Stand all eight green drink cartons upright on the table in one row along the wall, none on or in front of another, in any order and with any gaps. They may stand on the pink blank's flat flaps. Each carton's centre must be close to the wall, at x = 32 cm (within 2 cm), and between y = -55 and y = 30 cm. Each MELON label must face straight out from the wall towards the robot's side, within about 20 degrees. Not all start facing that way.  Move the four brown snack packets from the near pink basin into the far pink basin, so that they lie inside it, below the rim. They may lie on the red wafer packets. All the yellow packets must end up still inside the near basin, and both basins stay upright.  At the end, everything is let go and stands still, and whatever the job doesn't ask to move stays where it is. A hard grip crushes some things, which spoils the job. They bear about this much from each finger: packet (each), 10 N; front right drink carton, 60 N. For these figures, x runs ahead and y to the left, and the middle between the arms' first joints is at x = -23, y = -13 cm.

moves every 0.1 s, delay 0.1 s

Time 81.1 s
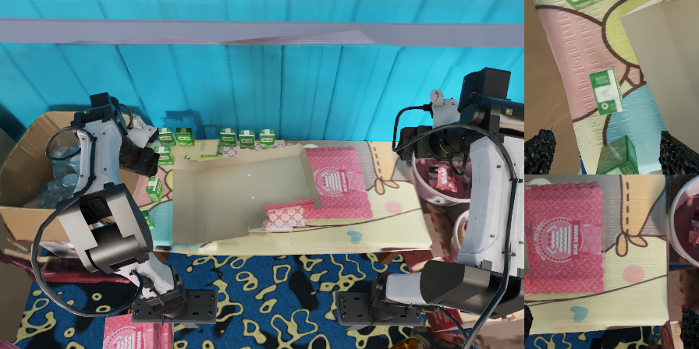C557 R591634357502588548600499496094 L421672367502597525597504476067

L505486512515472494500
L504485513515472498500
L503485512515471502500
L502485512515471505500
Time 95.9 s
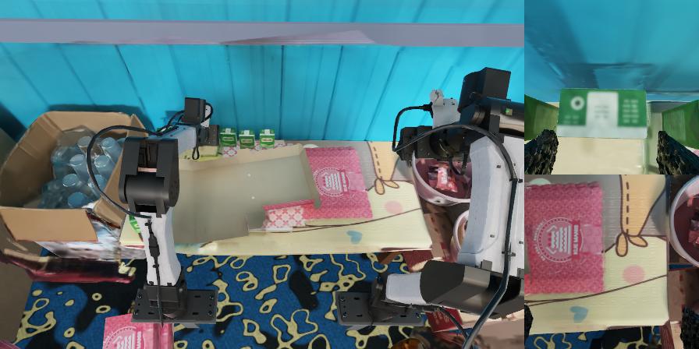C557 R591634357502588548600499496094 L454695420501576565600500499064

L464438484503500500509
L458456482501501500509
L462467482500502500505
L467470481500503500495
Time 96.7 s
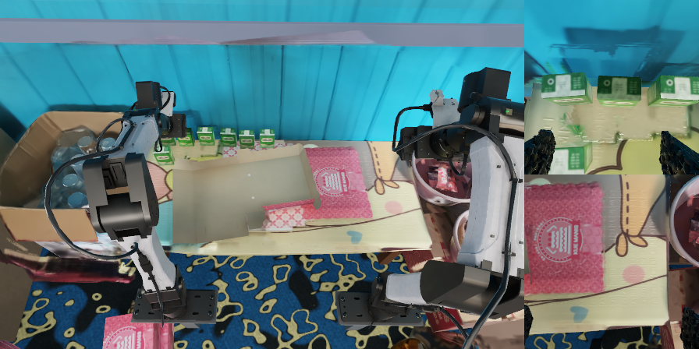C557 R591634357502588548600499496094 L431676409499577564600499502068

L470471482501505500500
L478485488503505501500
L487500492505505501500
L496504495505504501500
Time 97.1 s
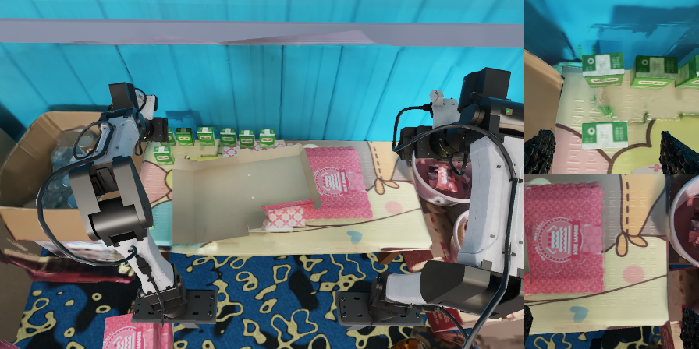C557 R591634357502588548600499496094 L421676403500579561600499501068

L499511499506503500500
L498507506508503501500
L497506509509502501500
L497505509508502501500
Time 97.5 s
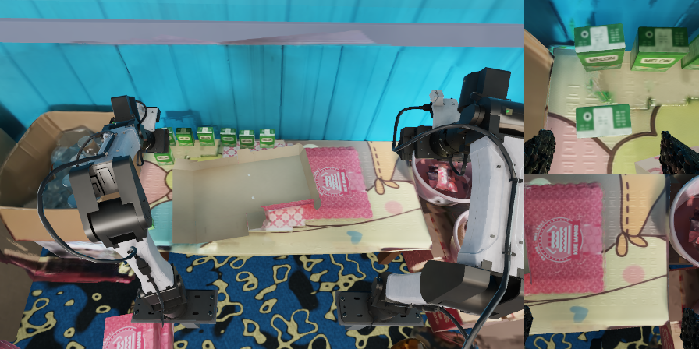C557 R591634357502588548600499496094 L421684400502580559600498499068

L497500510508501501500
L497501509507501501500
L497503508506501500500
L497506507505501500500
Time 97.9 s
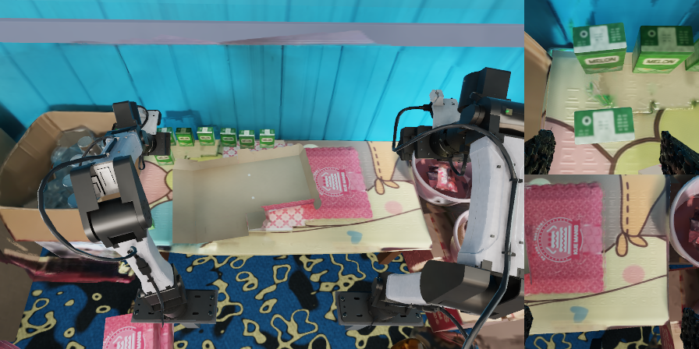C557 R591634357502588548600499496094 L421687401502578562600499499068

L497507507504501500500
L497507506503501500500
L497506506504501500500
L497506505504501500500
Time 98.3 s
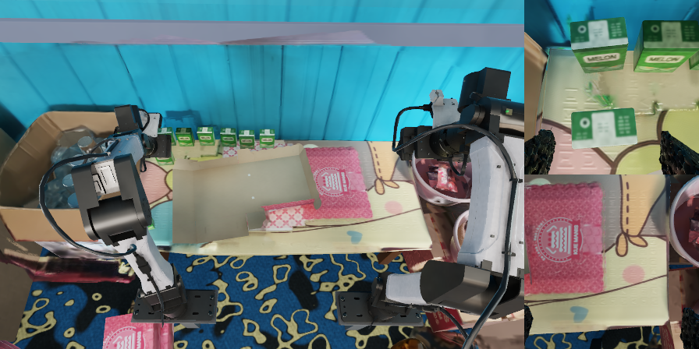C557 R591634357502588548600499496094 L421689401502578562600499498068

L497504505504501500500
L497501506503501500500
L498498506503501500500
L498498506503501500500
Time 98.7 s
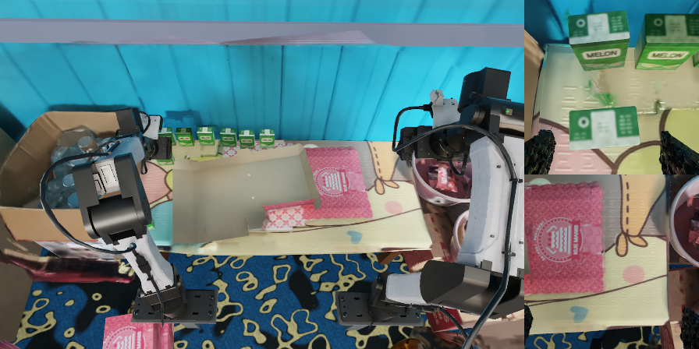C557 R591634357502588548600499496094 L421691401502578562600499498068

L498497506504501500500
L498497506504501500500
L498497505503501500500
L498499503
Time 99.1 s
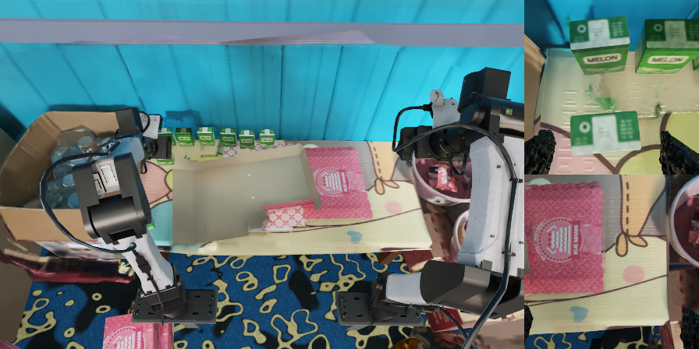C557 R591634357502588548600499496094 L421691402502577564600499498068

hold
hold
hold
hold
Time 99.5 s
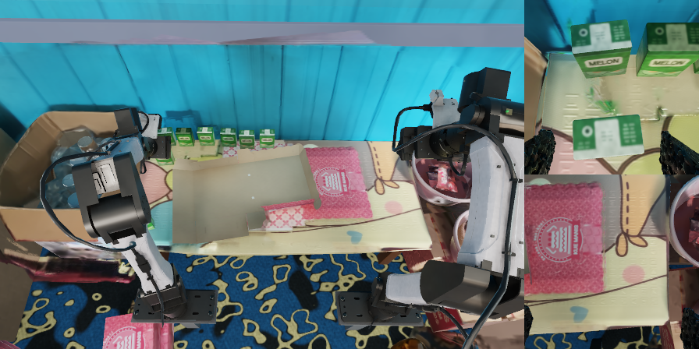C557 R591634357502588548600499496094 L420691403502576565600499497068

hold
L502505501500499500506
L502510501500498500506
L503514501
L504513500
L502511501499497500490
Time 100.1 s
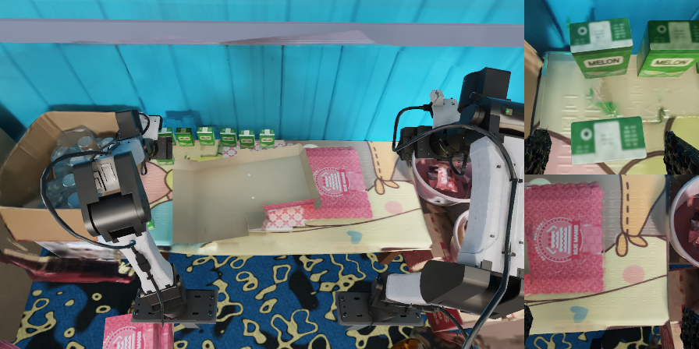C557 R591634357502588548600499496094 L420693403502576565600499497073

L501508502500496500490
L501510502500496500495
L501512500499496500500
L502513500499495500500
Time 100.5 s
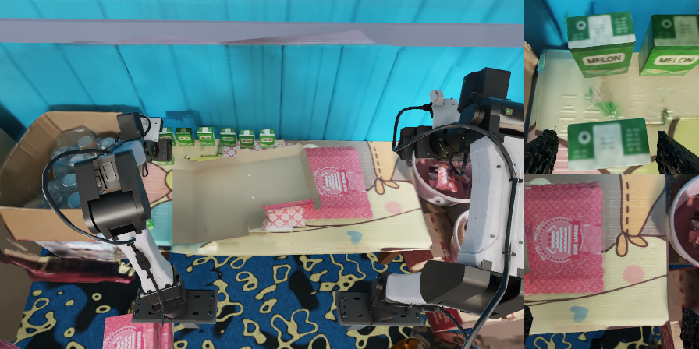C557 R591634357502588548600499496094 L420696403502576566600499498064

L502509500499495501500
L501506500499496501500
L501503501499496501500
L501503500499496501500
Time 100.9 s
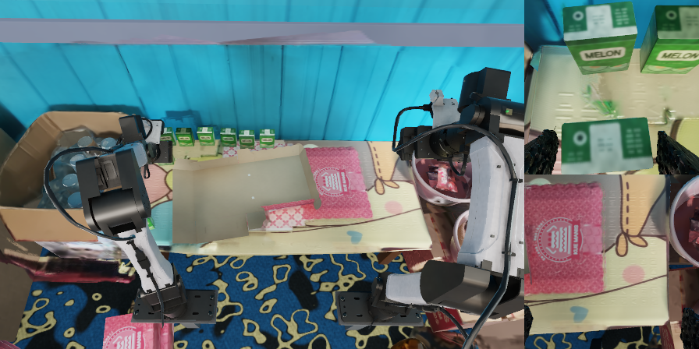C557 R591634357502588548600499496094 L420698403502576566600499499064

L501503500499496501500
L501503500499497501500
L501503499
L500503498
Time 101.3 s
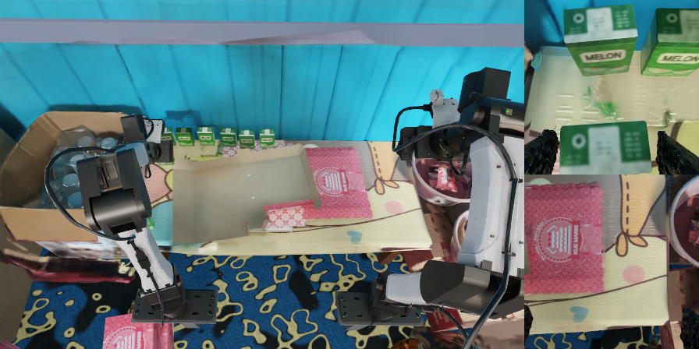C557 R591634357502588548600499496094 L421698404500575566600500500064

L499503498
L500501499
hold
hold
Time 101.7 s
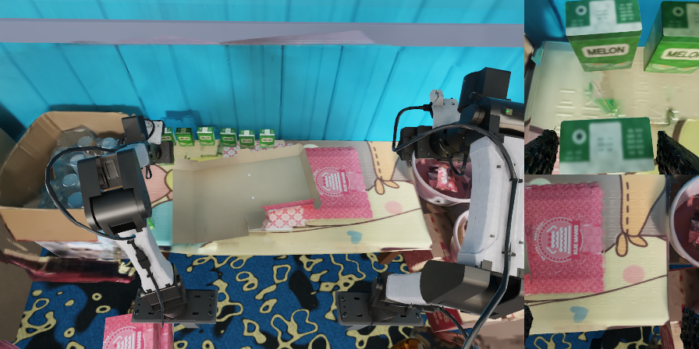C557 R591634357502588548600499496094 L420698403499576565600500502064

hold
L501499501500500500479
L501499501500500500479
L500499501500500500489
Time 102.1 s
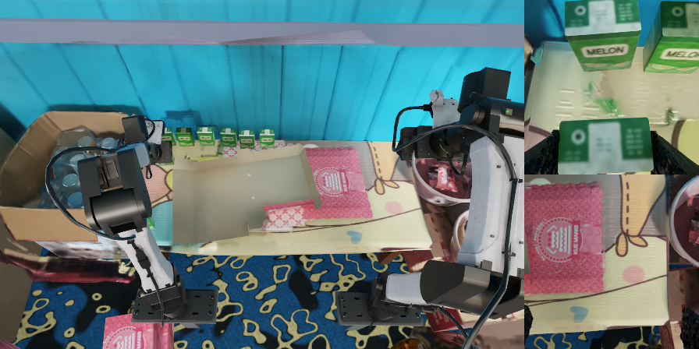C557 R591634357502588548600499496094 L421698403499576565600500502052

L500500500500500500494
L500499500500500500494
L500499500500500500494
L500486500500500500504
L500472500
L500454500
L500435501
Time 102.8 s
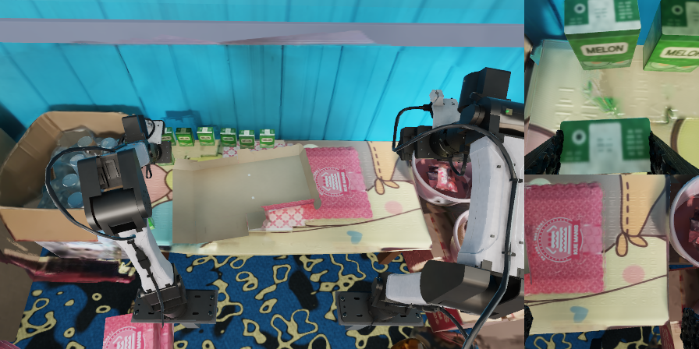C557 R591634357502588548600499496094 L421698403499578563600499502049

L501419503504500501500
L501430503505500501500
L504432499504500501500
L518451496
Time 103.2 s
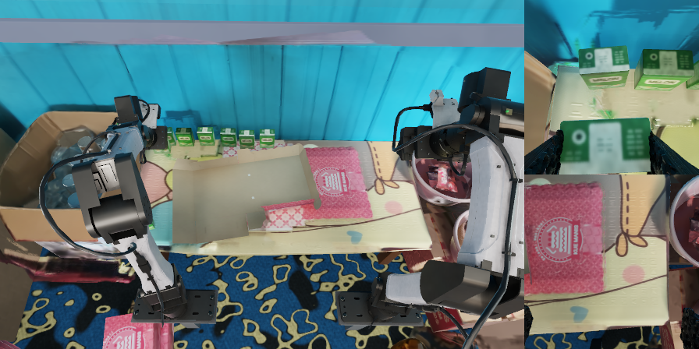C557 R591634357502588548600499496094 L421682405499577564600500501049

L531458497
L537460499503500500500
L538463502505499500500
L534464504506498500500
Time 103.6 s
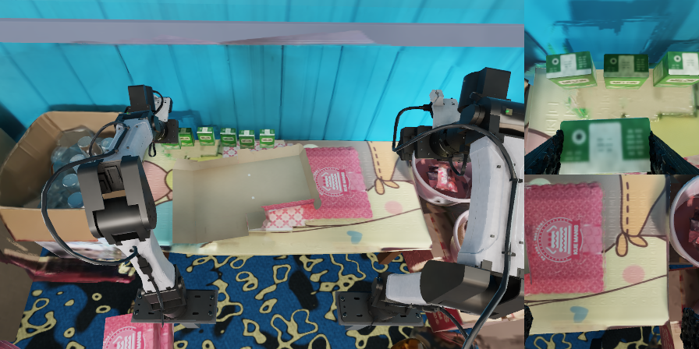C557 R591634357502588548600499496094 L432678405502580561600499498049

L534465506507497500500
L536465507507497500500
L537465508508496500500
L536467508508496500500
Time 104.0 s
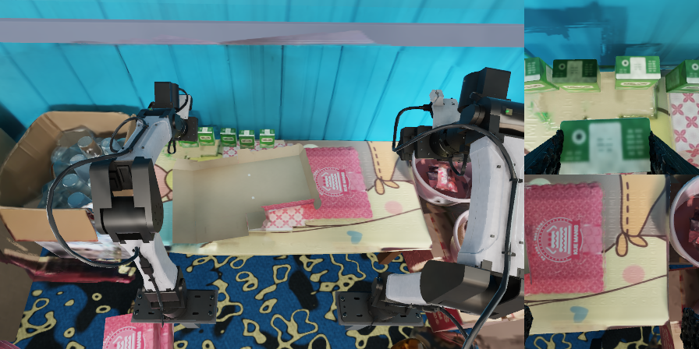C557 R591634357502588548600499496094 L447677407503580560600499496049

L535470509507496500500
L535473510506496500500
L534476511505496500500
L535483511504496500500
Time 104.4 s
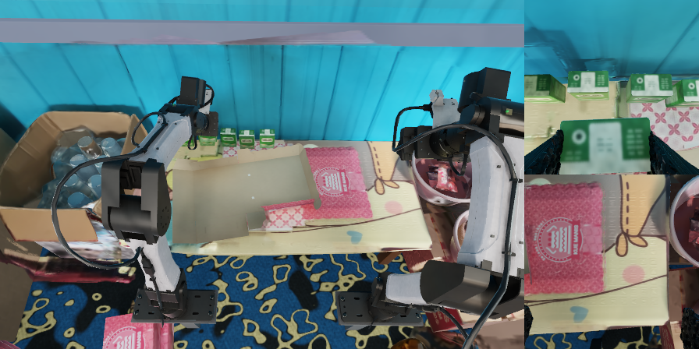C557 R591634357502588548600499496094 L461672409504577563600499495049

L535488509503496500500
L535488509502496501500
L535485509503496500500
L535483510504495500500
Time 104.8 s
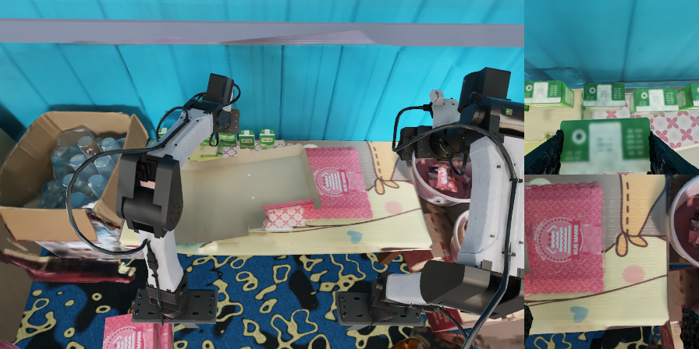C557 R591634357502588548600499496094 L476672411504577563600499494049

L534484509503495500500
L534486510503495500500
L535487510503496501500
L534487508503496501500
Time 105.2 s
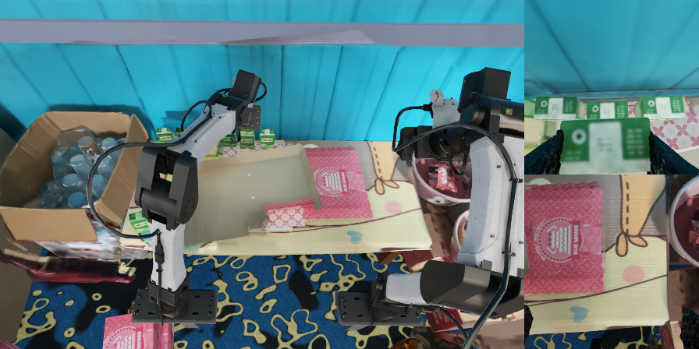C557 R591634357502588548600499496094 L491671414505576564600498494049

L534487508502496501500
L534487508502496501500
L533487508502496501500
L532489507502496501500
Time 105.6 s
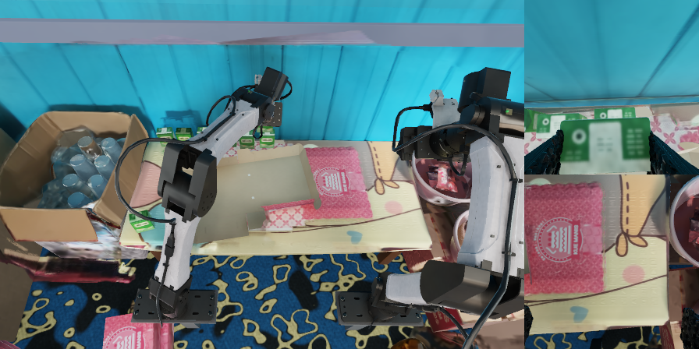C557 R591634357502588548600499496094 L506671417506576565600498493049

L532490506502496501500
L532491505501496502500
L527502505501496502500
L522515504500496503500
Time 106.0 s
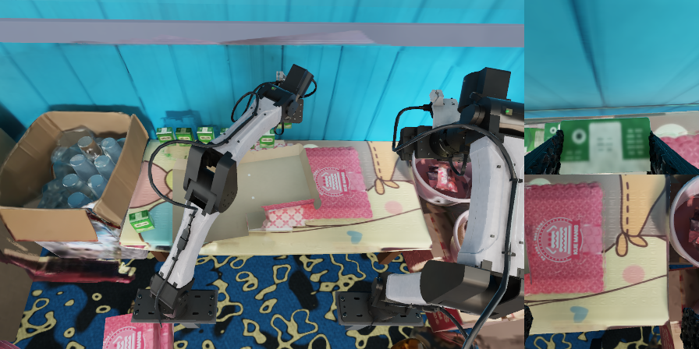C557 R591634357502588548600499496094 L521670420507574567600497493049

L511520502498496504500
L500526506499496504500
L492528507500495503500
L488524508501495503500
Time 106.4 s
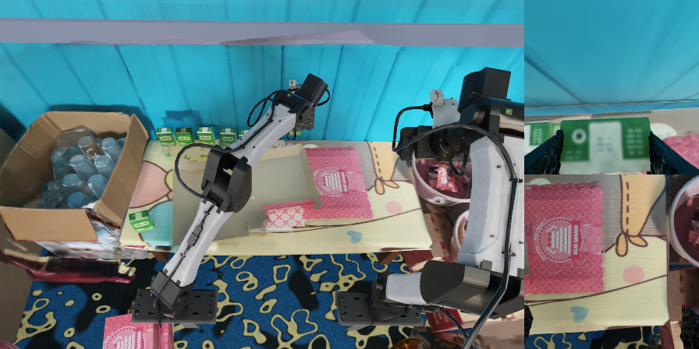C557 R591634357502588548600499496094 L527680420505577563600499493049

L491518511504496500500
L495508515506497498500
L495508514506497498500
L496500514507497498500
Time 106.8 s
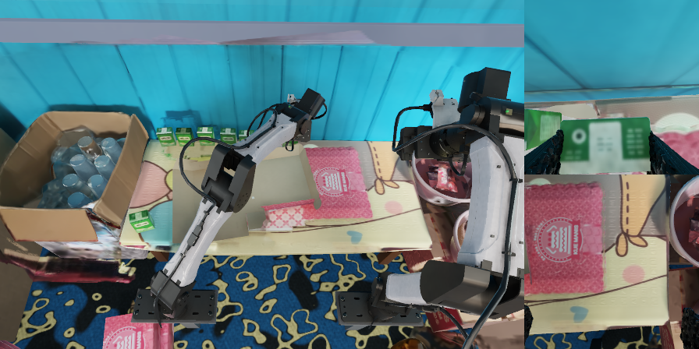C557 R591634357502588548600499496094 L526692419502580560600502494049

L495498514507497498500
L494497513506497499500
L494495512506497499500
L493495512506497499500
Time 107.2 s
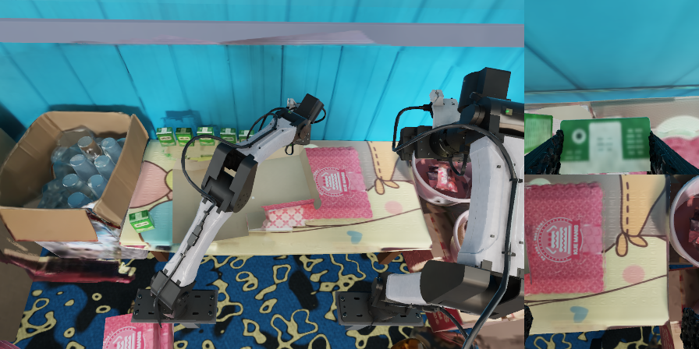C557 R591634357502588548600499496094 L527696420503579561600501494049

L492498511505497500500
L491499509504497500500
L491500507503497501500
L490500506502498501500
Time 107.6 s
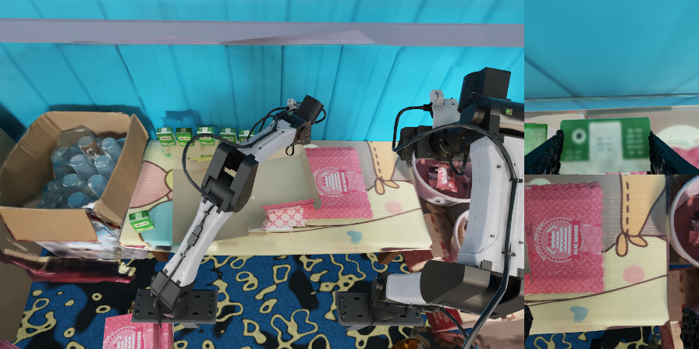C557 R591634357502588548600499496094 L528697421504577564600500494049

L490500504
L489500504
L489500503
L489500503
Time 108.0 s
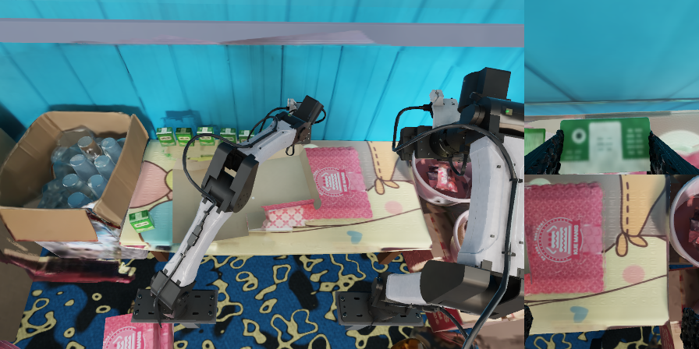C557 R591634357502588548600499496094 L528697422504576565600499495049

L489500503
L489500502
L489500502
L490500502
L490500501
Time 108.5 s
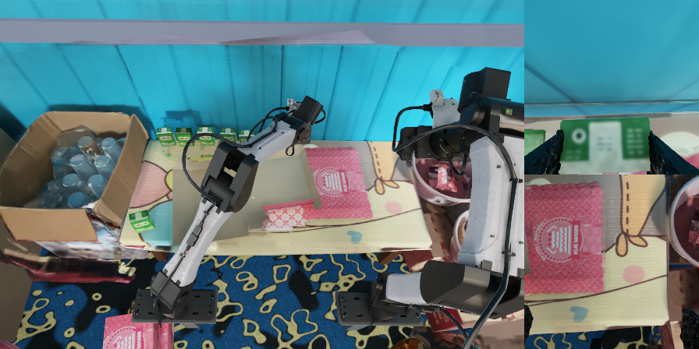C557 R591634357502588548600499496094 L528697423504575566600499495049

L492500500
L495500498
L497500497
L497500497
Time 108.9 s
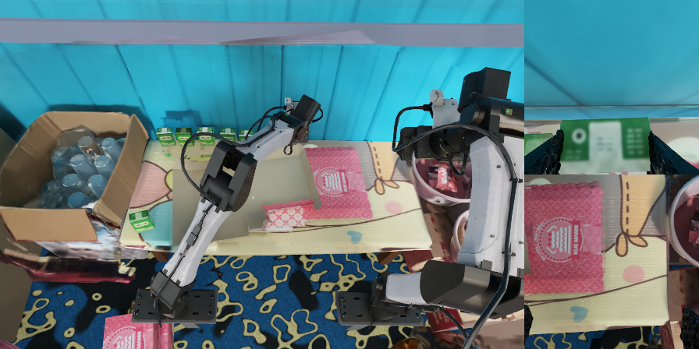C557 R591634357502588548600499496094 L526697423503575566600499496049

L498500497
L498499498
L498499498
L498500498
L499500498
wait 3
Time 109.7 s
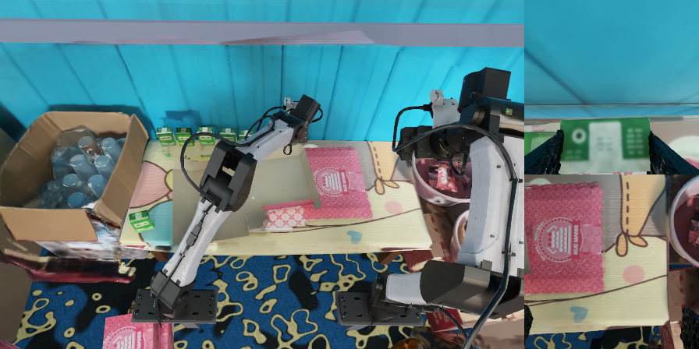C557 R591634357502588548600499496094 L525697423502576565600500497049

hold
hold
L501499499500500500516
L501499499500500500516
L503498501500500499511
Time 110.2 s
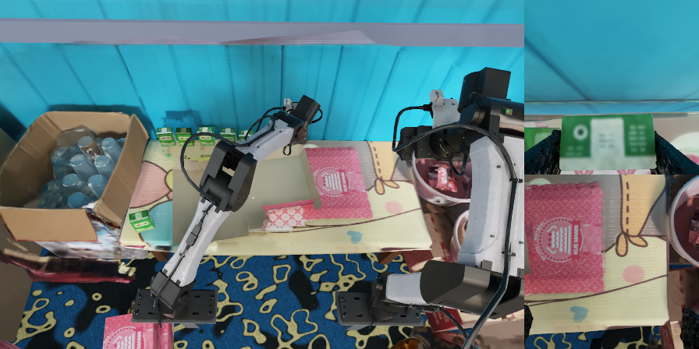C557 R591634357502588548600499496094 L524698422500577564600503497059

L507493506503500496500
L508492507504500496500
L508492507504500496500
L509479503504500496500
L511465499504501496500
L507448493503501496500
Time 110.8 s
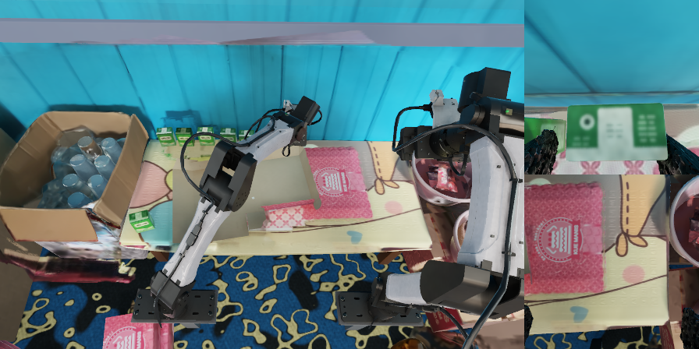C557 R591634357502588548600499496094 L524698421499578563600504496064

L502435487502500497500
L487441480502499497500
L477452475503497498500
L467470470502496499500
